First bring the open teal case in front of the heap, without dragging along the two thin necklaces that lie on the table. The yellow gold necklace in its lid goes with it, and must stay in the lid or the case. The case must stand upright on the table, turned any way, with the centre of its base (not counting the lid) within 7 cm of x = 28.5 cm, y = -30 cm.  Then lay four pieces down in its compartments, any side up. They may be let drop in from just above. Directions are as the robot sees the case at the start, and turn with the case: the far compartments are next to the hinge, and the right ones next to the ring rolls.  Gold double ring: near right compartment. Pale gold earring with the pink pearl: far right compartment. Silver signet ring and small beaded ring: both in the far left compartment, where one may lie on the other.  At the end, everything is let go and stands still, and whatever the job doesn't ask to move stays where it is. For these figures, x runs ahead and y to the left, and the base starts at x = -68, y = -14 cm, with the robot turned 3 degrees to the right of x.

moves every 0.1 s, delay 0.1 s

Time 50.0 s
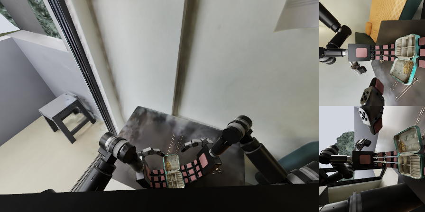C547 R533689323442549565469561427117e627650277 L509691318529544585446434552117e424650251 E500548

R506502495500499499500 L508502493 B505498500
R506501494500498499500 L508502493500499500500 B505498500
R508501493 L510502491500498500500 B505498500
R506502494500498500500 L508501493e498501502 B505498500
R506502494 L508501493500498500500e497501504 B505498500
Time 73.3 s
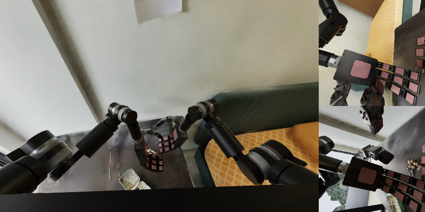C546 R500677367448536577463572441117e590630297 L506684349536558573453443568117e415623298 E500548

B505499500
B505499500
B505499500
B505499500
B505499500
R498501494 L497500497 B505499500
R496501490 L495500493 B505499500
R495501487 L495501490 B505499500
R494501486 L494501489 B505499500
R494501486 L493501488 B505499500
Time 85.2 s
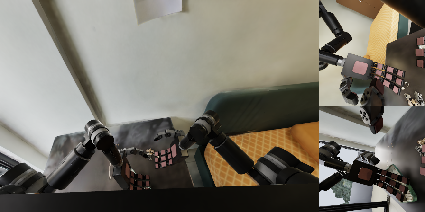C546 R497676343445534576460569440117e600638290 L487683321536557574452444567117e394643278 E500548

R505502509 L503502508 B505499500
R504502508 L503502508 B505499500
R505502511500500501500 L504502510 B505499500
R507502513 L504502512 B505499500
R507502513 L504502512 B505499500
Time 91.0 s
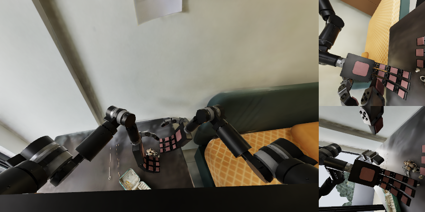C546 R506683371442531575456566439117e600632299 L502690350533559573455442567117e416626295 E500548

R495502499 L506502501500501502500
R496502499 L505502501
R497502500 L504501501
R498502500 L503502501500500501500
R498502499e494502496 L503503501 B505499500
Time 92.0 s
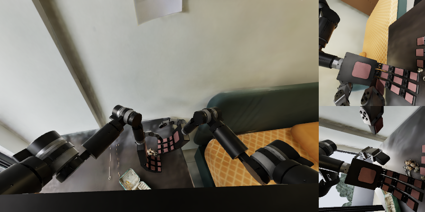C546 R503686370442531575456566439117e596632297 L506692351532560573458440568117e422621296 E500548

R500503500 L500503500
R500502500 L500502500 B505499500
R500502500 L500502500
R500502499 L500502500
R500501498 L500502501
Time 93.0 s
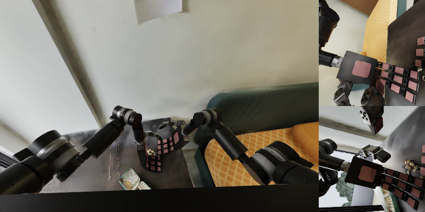C546 R503687369442531576456566439117e596633296 L506694352532561573458440568117e423621297 E500548

R500501498 L500500502
L500500502
Le498498504
hold
L499500502
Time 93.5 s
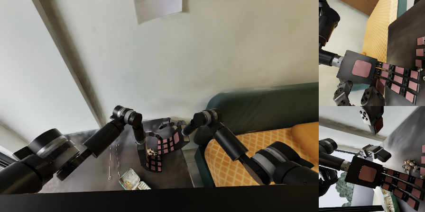C546 R503687369443531576456566440117e597633296 L506694352532561573458440568117e423620297 E500548

hold
B505499500
R500499499 L499499501
R500498499 L499498501
R500495499 L499494501 B505499500
R500492499 L500491501
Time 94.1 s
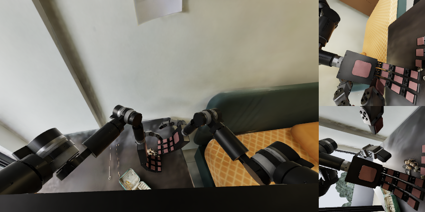C546 R503686369443531576456566440117e597633296 L506693352532561573458440569117e422620298 E500548

R500488498 L499488501
R499486497 L498486500
R498485495 L497485498
R497485493 L496484496
R497488494 L497488496
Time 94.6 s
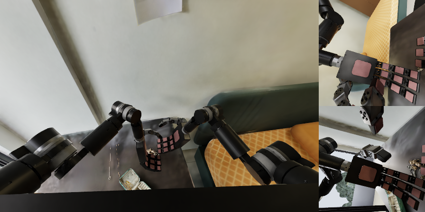C546 R502679368443531576456566440117e597633297 L505686350532561573458440569117e420620299 E500548

R498492496 L498492498
R499496497 L498496500
hold
hold
hold
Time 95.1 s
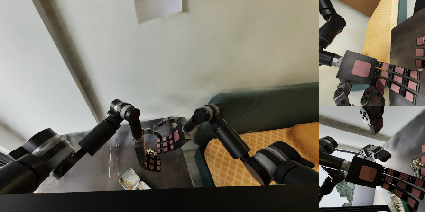C546 R502676367443531576456566440117e597633296 L504683349532561573458440569117e418621299 E500548

R497501495 L497500497
R495501490 L495500492
R494501487 L493501490
R493501487 L492501489
R492501487 L492501489
R492501486 L493501489
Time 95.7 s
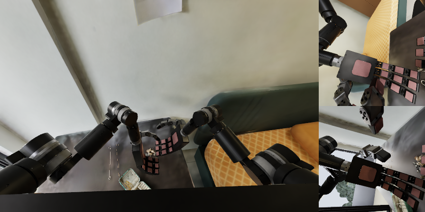C546 R499676362443531576456566440117e597635294 L502683344532561573458440568117e414625296 E500548

R494501489 L494501491
R494501489 L494501491
R494501487 L493500490
R493501486 L493500489
R493501487 L493501489
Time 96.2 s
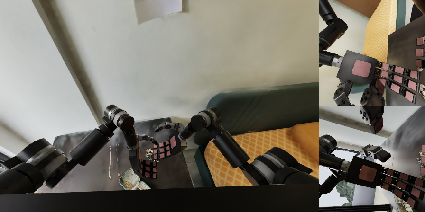C546 R496676356443531576456566440117e596637291 L499683338532561573458440568117e410629293 E500548

R492501487 L492501489
R495501491 L495501493
R496500491 L495501493
R494500488 L493500490
R492501486 L493500489
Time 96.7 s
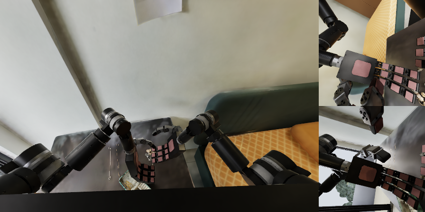C546 R493676350443531576456566440117e594638288 L496683333532561573458440568117e406633290 E500548

R492501486 L493501489
R493501486 L493501489
R496501491 L495501493
R495501491 L495500493
R493501488 L493500491
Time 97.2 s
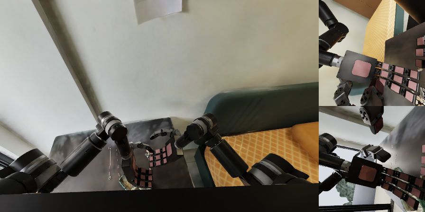C546 R490676345443531576456566440117e593640285 L493683327532561573458440568117e403636287 E500548

R493501487 L493501489
R493500487 L493501489
R493500486 L493501489
R495501491 L495500493
R495501491 L495500493
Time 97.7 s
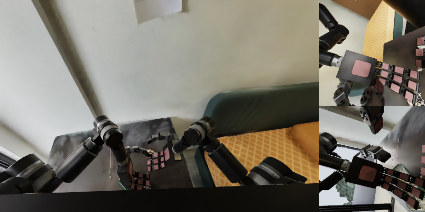C546 R487676339443531576456566440117e591641281 L489683321532561573458440568117e399639283 E500548

R494501488 L493500491
R493501486 L493501489
R492501487 L493501489
R492501487 L492501489
R495500491 L495500493
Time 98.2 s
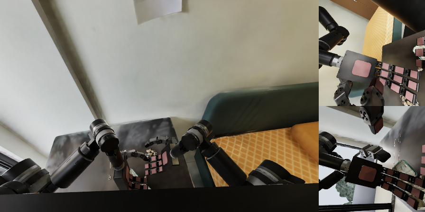C546 R483677333443531576456566440117e590642278 L486684315532561573458440568117e396642279 E500548

R496500491 L496500493
R494501488e501501499 L494501490
R493501487e501501499 L493501489
R493500488 L493500490
R494500489 L494500491
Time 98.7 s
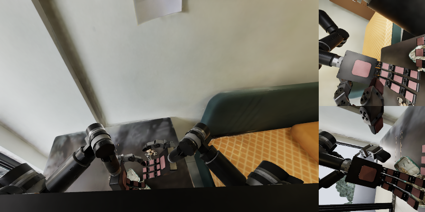C546 R481677328443531576456566440117e589643277 L484684310532561573458440568117e393644276 E500548

R495501490 L495501493
R495501491 L495501494
R495500491 L495501494
R496500492 L496500494e500504491
R496501493 L496500495e500504492
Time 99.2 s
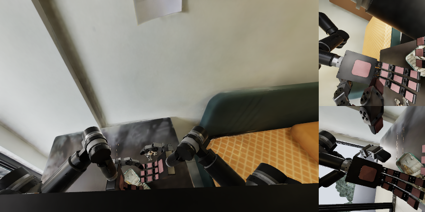C546 R478677323443531576456566440117e588643275 L481684306532561573458440568117e391645273 E500548

R497501493e503500502 L497501495
R497501494e503500503 L497501496
R497501495 L497500497
R497500495 L497500497
R498500495 L498500497
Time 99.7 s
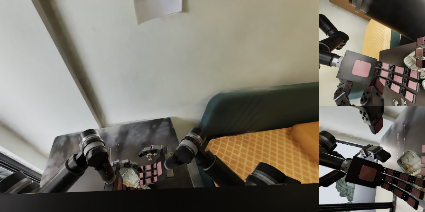C546 R477677321443531576456566439117e587643275 L480684303532561573458440568117e390647270 E500548

R498501496 L498500498
R498501496 L498501498
R498500496 L498501498
R499500497e504500504
R499500497e504499505 L499500500
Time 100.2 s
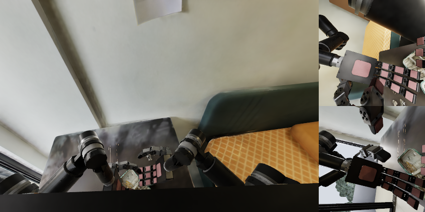C546 R476677319443531576456566439117e587644274 L479684301532561573458440568117e389647269 E500548

R499501497 L499500499
R499501497 L498500499
R498500497 L498500499
R498500497 L498501499
R499501497 L499501499
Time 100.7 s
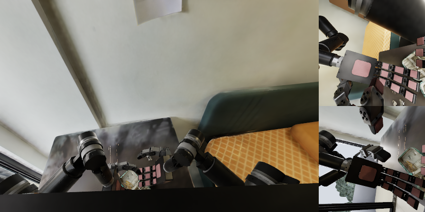C546 R475677318443531576456566439117e587643275 L478684300532561573458440568117e389647268 E500548

R499501497 L499500499
R498500497 L498500499
R498500497e503499505 L498500499
R499501497e504499505 L499500499
R500501498 L499500500
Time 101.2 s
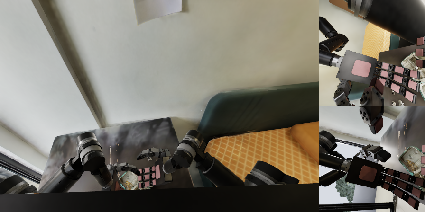C546 R475677317443531576456566439117e587643276 L478684299532561573458440568117e388648267 E500548

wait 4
R499500499 L499500500
R498500500
R499500501 L499501499
R499500502 L500501498
R499500502 L500500497
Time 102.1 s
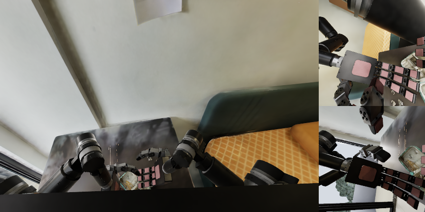C546 R474677317442531576456566439117e587643276 L477684299532560573458440568117e388648267 E500548

R500500502 L500500497
R500498503 L500499497
R500497503 L500497497
R506491502e508498509 L495491498
R512486502e512499510 L489486498
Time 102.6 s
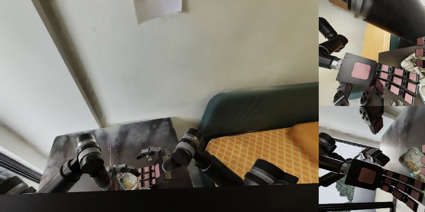C546 R475676318442532575456566439117e587642277 L477683298532561573458440568117e388648267 E500548

R513486503 L489486500
R511487502 L490488500
R506493501 L495493500
L499498500
hold
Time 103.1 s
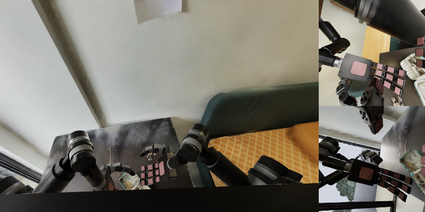C546 R479671319442531575457566439117e591642281 L473678297532560573458440568117e386647268 E500548

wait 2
R503501504500501501500 L502501504500501500500
R506502508500502501500 L504502508
R509503509500503500500 L505503510500502499500
R509503510 L505503510500503499500
R509503511500502500500 L504503511
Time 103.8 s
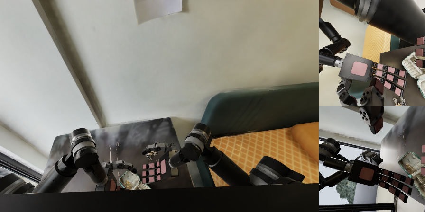C546 R482671322444531577454566440117e593642281 L474678300534560572459440569117e386646270 E500548

R509503511500503500500 L505502511500502499500
R509503510 L505502510
R509503510500502500500 L505503510500502500500
R510503510500503500500 L506503511500503499500
R510503510500503500500 L505502511
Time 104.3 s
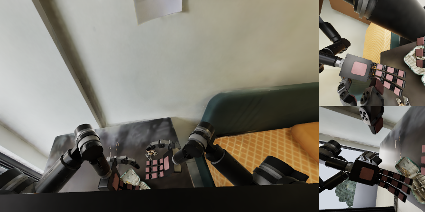C546 R487673328448531579452566442117e596643281 L477680306538560571461441571117e387645274 E500548

R509503511500503500500 L505502511500502500500
R509503511 L506502511501503499500
R509503510500502500500 L505503511
R506502506 L502502506
R506502506500502500500 L503501506500502500500
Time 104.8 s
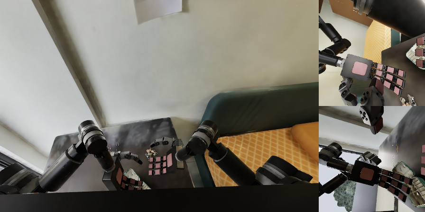C546 R491674333451531582449566445117e599643282 L479681311541559570463441571117e388643278 E500548

R508503509 L505502509500503499500
R509503510500502499500 L505503511
R509503511500503499500 L505503511499502499500
R509502511500503500500 L506502511499503499500
R510503510 L505502512
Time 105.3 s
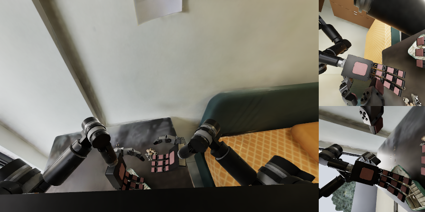C546 R495675338455531583447566447117e601643283 L482682316545558567465442574117e390641281 E500548

R506502506 L503502507
R506502506500502500500 L503502506500502500500
R508502509500503500500 L505502509500503499500
R509503510500503500500 L505502512
R509503510 L505503511500502499500
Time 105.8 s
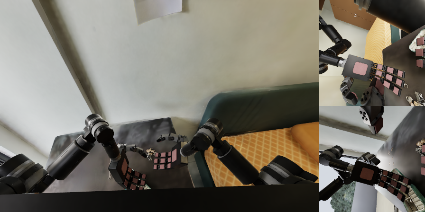C546 R499676342458531585445566449117e603643283 L484683321548558566467442575117e391639284 E500548

R510503510500502500500 L506503511500503499500
R510503511500503500500 L505502512
R506502506 L503501507
R506502506500502500500 L503502506500502499500
R508502509 L505503509500503499500
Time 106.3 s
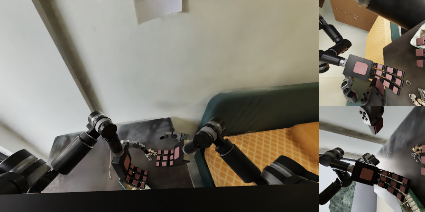C546 R503677347461531587443566451117e606643284 L486684326551557564469443576117e394636288 E500548

R509503510500502500500 L505502512500502500500e510496504
R509503510500503500500 L505502512500502499500
R509503509500503500500 L506502511500502499500
R509503509 L505502510
R506502507500502500500 L504501507500501500500
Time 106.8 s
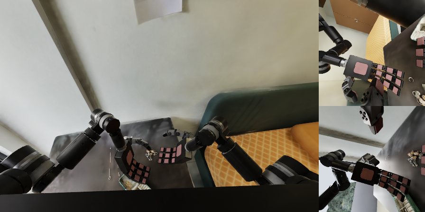C546 R508679352465531588441566453117e607643284 L489685332555556562472443577117e397634291 E500548

R505501506 L503502506500502499500
R506502506500501500500 L503502507
R506502506 L503501507
R505502505500502500500 L503501506500501500500
R505501505 L503501506
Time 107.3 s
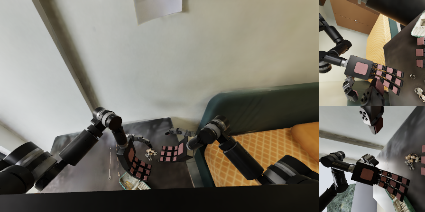C546 R510680355467531589440566455117e609643284 L490686336556556561473443578117e399632293 E500548

R504501504 L503501506500501499500
R504501504500501500500 L502501505
R503501504 L501501504499501500500
R503501503 L502501503
R503501503500501500500 L502501504
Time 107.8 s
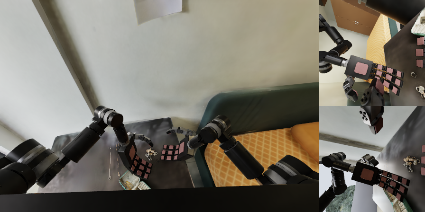C546 R512680358469531590439566456117e610643285 L491687338558556559474444579117e401630295 E500548

R503501503 L502501503
R502501502 L501501503500501500500
R502501501 L501500502
R501501502 L501500502
R501501502500501500500 L501501502
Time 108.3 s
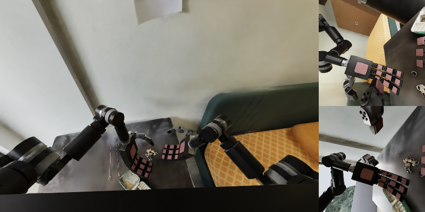C546 R514681359470531590438566457117e610643285 L492687340559556559475444579117e403629296 E500548

R502500502 L501501502
R502500501 L501500502500501499500
R502501501 L501500502
R501501502 L501501502
R501500502500501500500 L501501502
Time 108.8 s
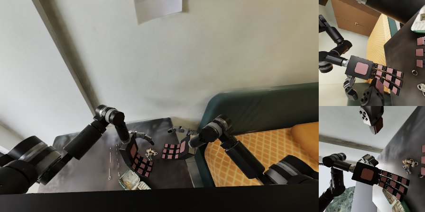C546 R514681360470531590438566457117e610643285 L493687341560555558475444579117e403628297 E500548

R502500502 L501500502
R502501501 L501500502
R502501501 L501501502
R501500502 L501501502500501500500
hold
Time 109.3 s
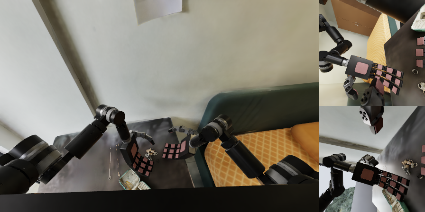C546 R515681361471531591438566458117e611642285 L493688342560555558475444579117e404627297 E500548

hold
hold
hold
R498502500 L502501500500500501500
R496503501 L505502500501500502500
R494504501499501499500 L508503500501501502500
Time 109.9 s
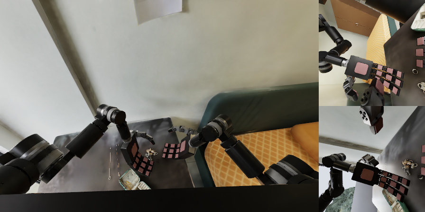C546 R515681361471531591438566458117e610642285 L494688342560556558476444579117e405627298 E500548

R493504501 L509504499501501503500
R493503501 L509503500
R494503501 L508502500500501502500
R494503501 L507503500500501502500
R495503501 L507503500501500502500
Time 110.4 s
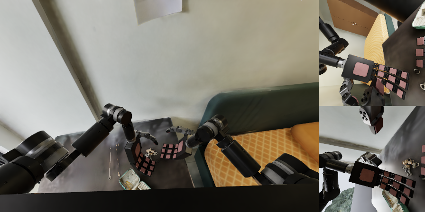C546 R511683361472532591438566458117e607642286 L498690342558558557479442579117e411624299 E500548

R496503501 L506502500
R497502501 L503501500500501501500
R497501501 L503501500
R497502501 L504502500501500502500
R497502500 L504502500
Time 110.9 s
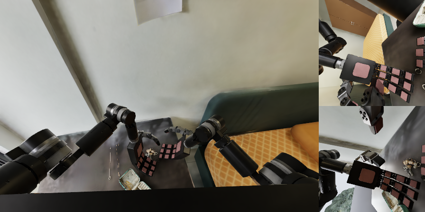C546 R509684362472532591438566458117e605641286 L500691342557559558481441579117e415622299 E500548

R497502500 L504501500
R497501501 L503501500
R498501501 L503502500500500501500
R498501500 L503502500
R499501500 L502501500500501501500
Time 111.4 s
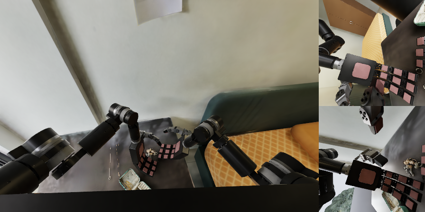C546 R508685362472532591438566458117e604641286 L502692342556560558482440578117e417621299 E500548

R499502500 L501501500
R499502500 L502501500
R499502500 L502502500
R499502500 L501502500
R499502500 L501502500501500501500
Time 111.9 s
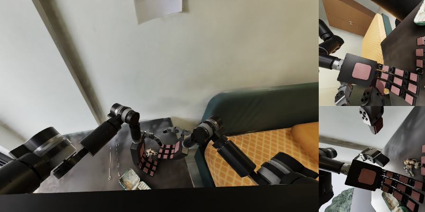C546 R507686362472532591438566458117e603641286 L503692342556560558483440578117e419620299 E500548

R499502501 L501502500
R499502500 L501502500
R500503500 L501502500
R500503500 L501502500
R500503500 L500502500
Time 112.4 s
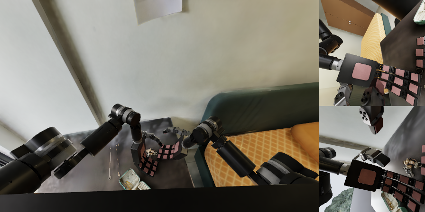C546 R507687362472532591438566458117e603641286 L504693342555560558484439578117e420620299 E500548

hold
hold
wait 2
L500502500
R500501500 L500502500
R500500500 L500500500
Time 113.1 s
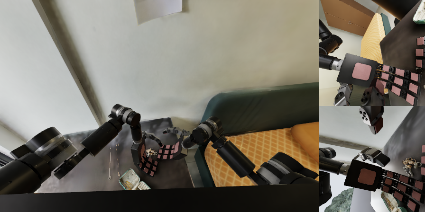C546 R507688362472532591438566458117e603641286 L504694342555560558484439578117e420620299 E500548

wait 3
R500501500
R500502500
R500502500
R500502500
R500500500
hold
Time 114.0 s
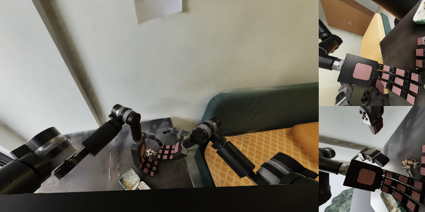C546 R507688362472532591438566458117e603641286 L504694342555560558484439578117e420620299 E500548

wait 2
R500501499 L500501501
R499501498 L501501502
R499500498 L501500502
R499500498 L501500502
R500501498 L501500503
R500501497 L501500503
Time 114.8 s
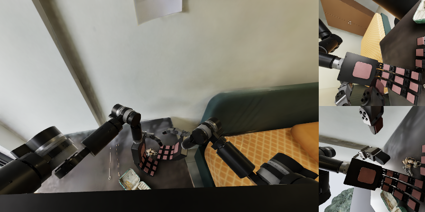C546 R507688362472532591438566458117e603642286 L504694343555560558484440578117e421619299 E500548

R500500498
hold
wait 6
R499500499 L500499501
R499499499 L500498501
R500494499 L500494501
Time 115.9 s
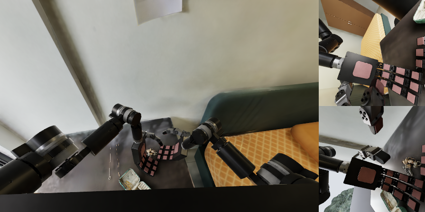C546 R507688362473532591438566458117e603642285 L504694343555560558484440578117e421619299 E500548

R500490499 L500490502
R499487498 L499487501
R498485497 L498485499
R497484495 L497484497
R496484493 L497484496
